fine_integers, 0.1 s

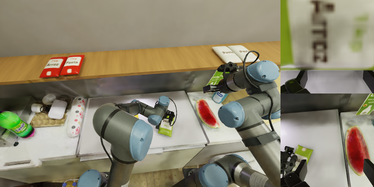R 375 -362 440, 50 1 -87, 0 -100 -1, 88. L 412 -110 18, 0 0 -100, -94 35 0, 88. Camera -97 59 973, 66 -2 -75, -4 -100 0
37500,-36182,43959,-30251,104,-8129,8760,41199,-10972,1761,-17951,25738,-24,8757

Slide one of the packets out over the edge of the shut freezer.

37500,-36182,43960,-30251,104,-8129,8760,42042,-13140,1666,-13598,28303,-46,8760
